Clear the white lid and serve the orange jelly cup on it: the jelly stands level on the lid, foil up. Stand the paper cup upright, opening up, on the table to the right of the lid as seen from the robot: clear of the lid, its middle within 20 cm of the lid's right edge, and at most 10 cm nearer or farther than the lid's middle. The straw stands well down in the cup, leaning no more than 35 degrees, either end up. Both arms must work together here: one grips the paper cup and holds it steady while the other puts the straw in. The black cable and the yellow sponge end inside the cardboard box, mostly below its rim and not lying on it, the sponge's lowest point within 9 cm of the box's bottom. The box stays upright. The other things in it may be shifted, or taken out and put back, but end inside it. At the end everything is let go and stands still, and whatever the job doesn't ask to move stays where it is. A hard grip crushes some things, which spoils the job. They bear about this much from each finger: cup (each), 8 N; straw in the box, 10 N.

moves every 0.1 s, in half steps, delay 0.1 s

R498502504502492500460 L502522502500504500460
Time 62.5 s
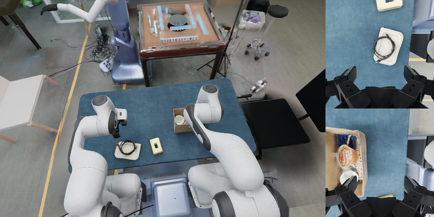C559 R550736362498600494509495401085e565648249 L427734349500600499514499401085e442648232

R495504507502482498460 L502542504500506500460
R492506513504472498460 L503572508500510500460
R490510517506466497460 L505598509498514500473
R492512517505466495462 L505604509496516500489
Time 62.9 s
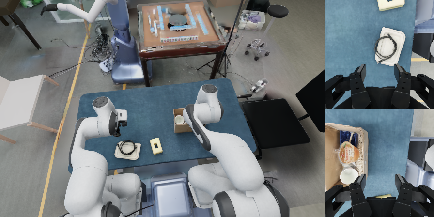C559 R549736364498600496519497402041e566648249 L427740350500600501512501401043e441648234

R496518518505464493474 L507610509496518500500
R498522518505462493488 L509610511496518500500
R500524520505462493500 L509608511496518500500
R500524520505462495500 L509610511496518500500
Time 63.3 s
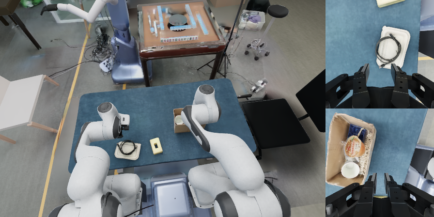C559 R546737366500600501539501408015e567647250 L428755352500600501505501400040e440644243

R500524520505462495500 L507612511496520500500
R500524520503462494500 L507610509496520500500
R500524520503460492500 L505612509496520500500
R497524522505460493500 L505612509496518500500
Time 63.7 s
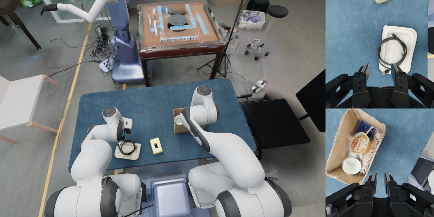C559 R545738368501600503553502415015e568647251 L428768353500600502498502400040e438642254

R497522522505462495500 L503608508496518500500
R495524522505458495500 L503604506496518500500
R495526524505452493500 L503602506496518502500
R495526528507448493500 L504576502496514502500
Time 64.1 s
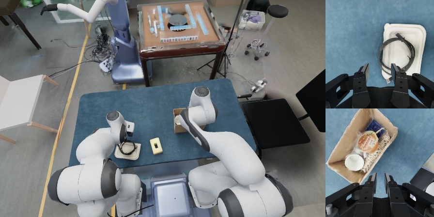C559 R544739371502600508570504429015e570646253 L429781355500600502491502400040e437640268

R493528527507444491500 L502552500496510502500
R493528527507444491500 L502528500496506500500
R491528527507444493500 L500512504498506500500
R491528527507444493500 L499506506
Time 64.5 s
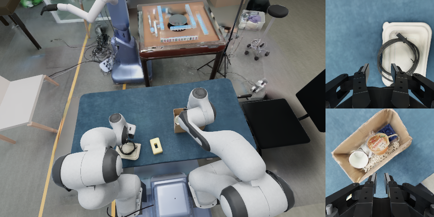C559 R541741375502599513587505451015e572646256 L429787354500600500489500401040e436640276

R491528529509444493500 L500506504
R493528529509444491500 L500506502
R491530527507444491500 L500508500
R491530527507444491500 L500508500
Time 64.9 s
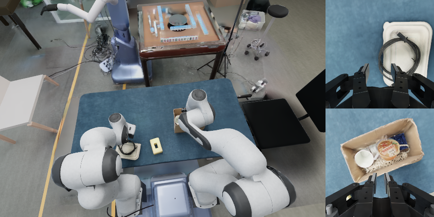C559 R539742379500598519597504478015e574645259 L429787355501600500487500401040e435640276

R489528527507444493500 L498506500
R489528529509444493500 L498504502
R491528529509444493500
R491528527509444491500
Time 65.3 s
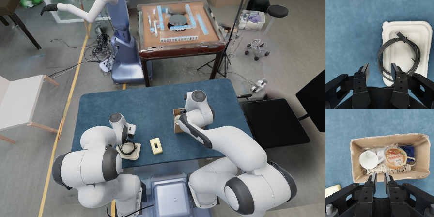C559 R537744383496597523600503506015e576644263 L429788355500600499487499401040e435641277

R491530527507444491500
R489530527507444491500
R489530527509444491500
R489528529509444491500
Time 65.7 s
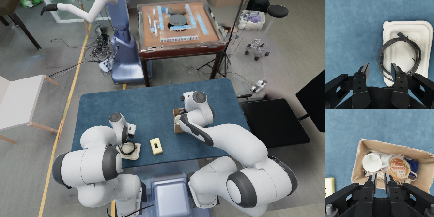C559 R534746386491596526594499534015e578644267 L429788355500600500487500401040e435641278

R489528529509446491500
R489548529507450491500
R490568531507454491500
R495584528505468493500
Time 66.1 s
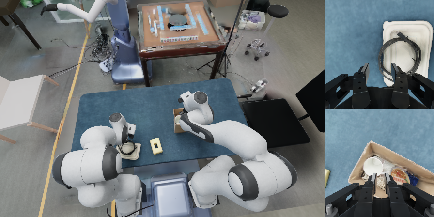C559 R532750390486595528582495557015e578643274 L429788355500600500487500401040e435641278

R499590522501480494500
R502582516499490494500
R501566512498494496500
R501554510
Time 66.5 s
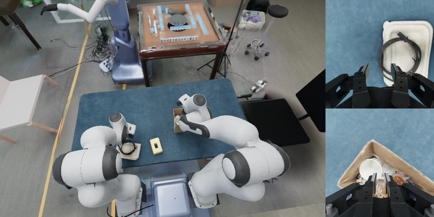C559 R532760392486595528576492564015e575641283 L429788355500600500487500401040e435641278

R499544508
R501538506
R502536504
R502534502
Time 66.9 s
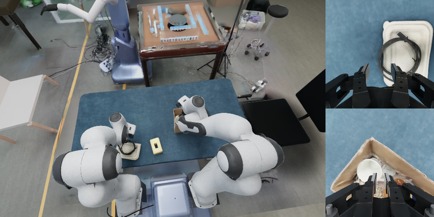C559 R531764393486595528576492565015e572641287 L429788355500600500487500401040e435641278

R502534502
R502536502
R502530502
R504526500
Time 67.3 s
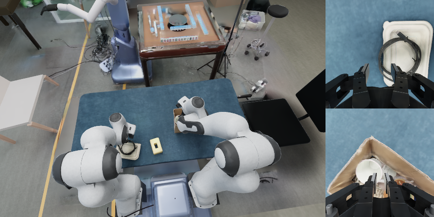C559 R531767394486595528576492565015e570641290 L429788355500600500487500401040e435641278

R504520500
R504516500
R504514500
R502514500
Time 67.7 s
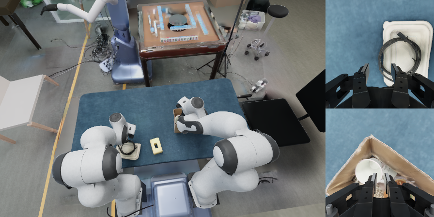C559 R531768394486595528576492565015e569641291 L429788355500600500487500401040e435641278

R502512500
R502510500
R500506500
hold
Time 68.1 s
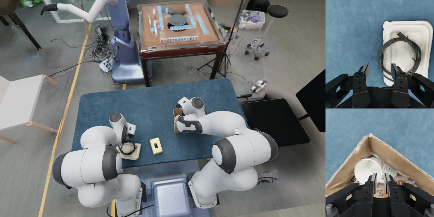C559 R532769394486595527576492565015e568641292 L429788355500600500487500401040e435641278

hold
hold
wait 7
R500512502 L502518496500504500500
R499528506498502500500 L502534496500508500500
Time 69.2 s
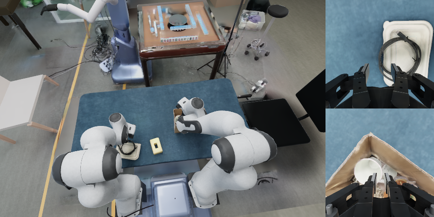C559 R532770394486595527576492564015e568641293 L429787355500600500487500401040e435641278

R499544508496502498500 L504552496500510500500
R501558510495500495500 L504568496498510500500
R501562512497500494500 L504576500496508500500
R502558518497500492500 L504580504494504499500
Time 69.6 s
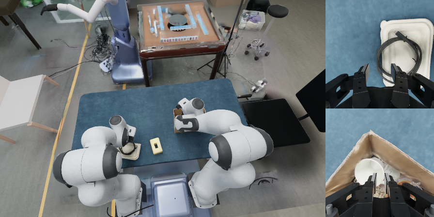C559 R531775394484595526577496564015e564641297 L429792353500600502482502402040e435641281

R502550520499500492500 L503576508494502499500
R501544522499500492500 L505570511
R501540522501498492500 L504554515
R500540516499498492500 L504540517
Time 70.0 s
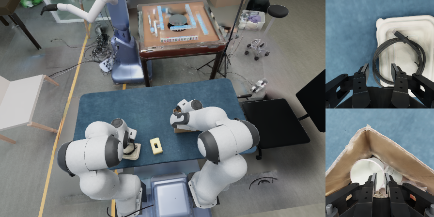C559 R531781395485595525577495564015e555643303 L429799352500600501481501402040e435643289

R500532514499498492500 L504528521
R499522510499500494500 L504522521
R501514510 L504520519498500500460
R501508508 L504522517498500500460
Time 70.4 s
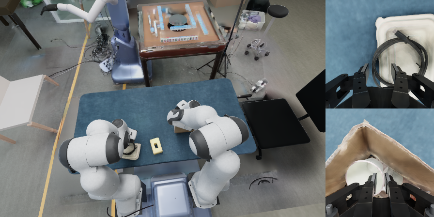C559 R530784396487596525576494564015e549644305 L429800353500600501481501402039e434644292

R501506506 L505522513496500500461
R502506504 L505522507496500500477
R502506504 L506520503496500500492
R502506504 L504516498496500500491
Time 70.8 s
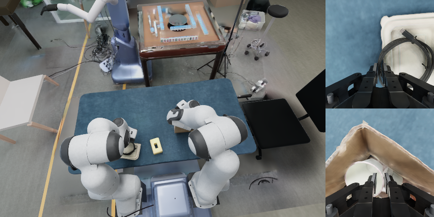C559 R530784397487596525576493564015e548644306 L429801355500600501481501402008e434644294

R502504502 L504514496496500500491
L505514495
L505514495
L505514495
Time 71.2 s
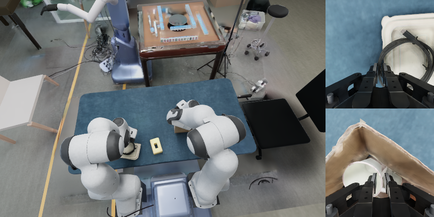C559 R531785397488596525576493564015e547644306 L429800355500600501481501402008e434644294

L503514494
R498498500500500500491 L503514494
R498498500500500500491 L503514494
R498498500500500500492 L503514494
L503514494
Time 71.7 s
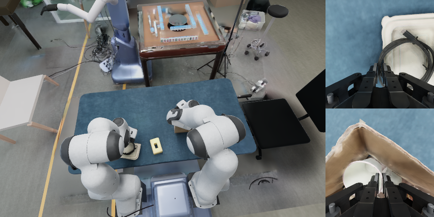C559 R531785397488596525576493564007e547645307 L429800355500600501481501402008e434644294

L503514494
L503514494
L503516494
L503516494
L503516494
L503516494
L503516494
L503516494
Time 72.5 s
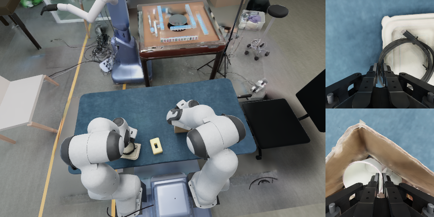C559 R531785397488596525576493564007e547644307 L429800355500600501481501402008e434644294

R500490496 L503492494
R503482494 L503470494
R505464493 L504442500
R506448487 L503414506
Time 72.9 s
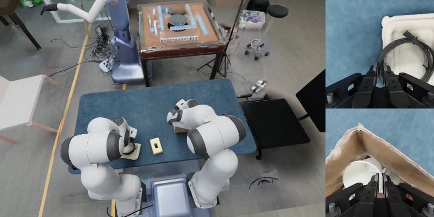C559 R531783399491596526576490565007e550644305 L429800356500600499480499402008e435644292

R506430481497500508500 L502414534
R507418477495500511500 L501424557
R509426479495500511500 L500444552
R510416481487500511500 L501470557
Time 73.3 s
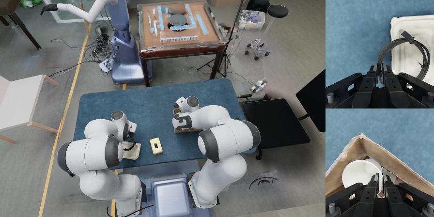C559 R532775398491596525576491564007e561642300 L429790364500600500480500402007e435643288

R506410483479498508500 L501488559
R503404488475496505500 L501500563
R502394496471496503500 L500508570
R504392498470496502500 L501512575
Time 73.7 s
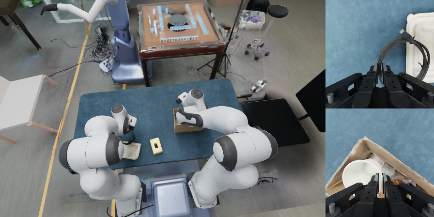C559 R533762397488598513576501565007e571641293 L429788374500600501479501402007e435644292

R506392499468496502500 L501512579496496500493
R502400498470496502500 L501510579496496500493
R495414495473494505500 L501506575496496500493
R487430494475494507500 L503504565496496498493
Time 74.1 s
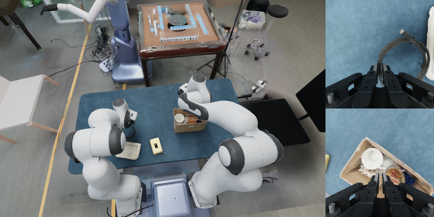C559 R536748397491600499577508564007e574642291 L428790386499600501479501402007e435647302

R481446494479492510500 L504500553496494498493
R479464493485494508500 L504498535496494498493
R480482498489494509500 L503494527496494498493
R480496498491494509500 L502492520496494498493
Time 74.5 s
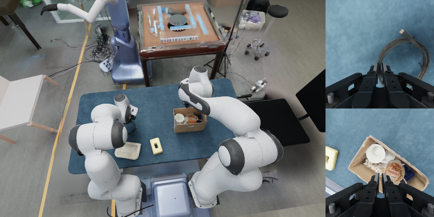C559 R537740397490599492576512563007e574642291 L428792394500600501479501402007e434651308

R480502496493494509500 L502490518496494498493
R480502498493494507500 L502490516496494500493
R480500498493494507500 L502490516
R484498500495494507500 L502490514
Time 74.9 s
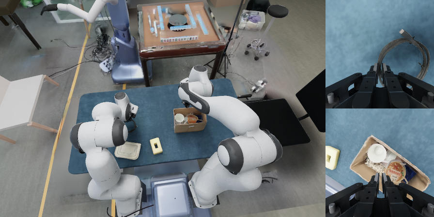C559 R536741396489599490576515564007e573641292 L428792397500600500479500402007e434652310

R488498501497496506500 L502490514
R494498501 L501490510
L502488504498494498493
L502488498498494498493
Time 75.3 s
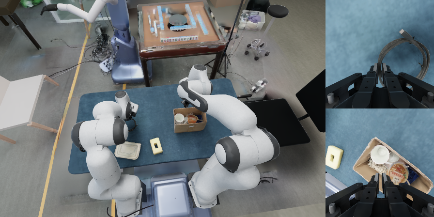C559 R534741397487599489574517565007e571641293 L428793400500600500479500402007e434653312

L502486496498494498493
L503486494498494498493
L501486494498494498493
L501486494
